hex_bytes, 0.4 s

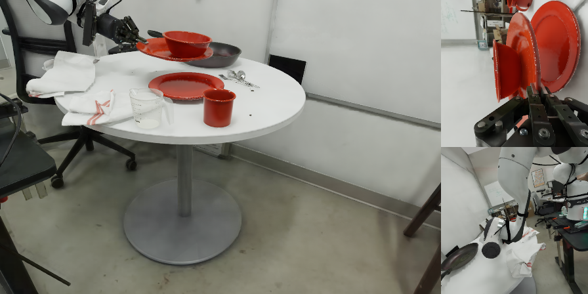R -250 227 1032, 92 30 -26, -29 95 9, 7. Camera 357, 4 52 85, 100 -7 0

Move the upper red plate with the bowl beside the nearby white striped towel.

67394D4247B66EE7A6FFF
